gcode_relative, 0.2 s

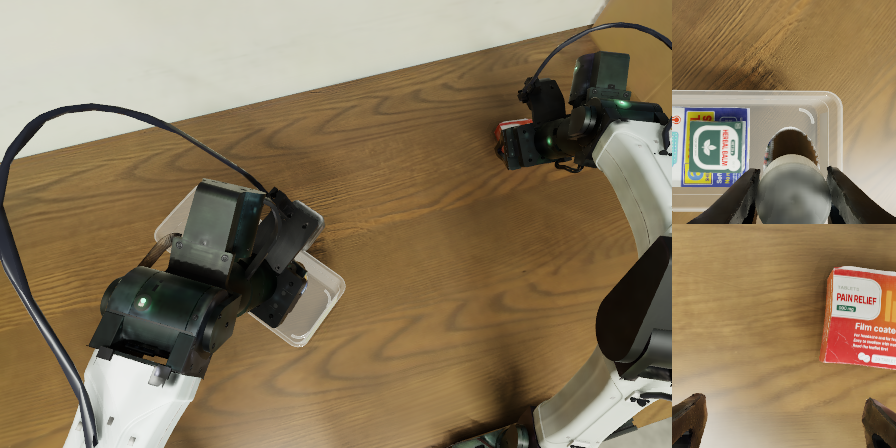R 455 -426 126, 45 -2 -89, -3 -100 0, 72. L 317 18 238, 29 -38 -88, -79 -62 1, 29. Camera 154 -2 776, 35 -10 -93, -28 -96 0

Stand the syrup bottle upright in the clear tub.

T1 G91 G1 X1.3 Y-12.0 Z-3.0 A0.2 B0.1 C-0.7 S72.3
T2 G91 G1 X0.0 Y0.0 Z0.0 A0.0 B0.0 C0.0 S0.0
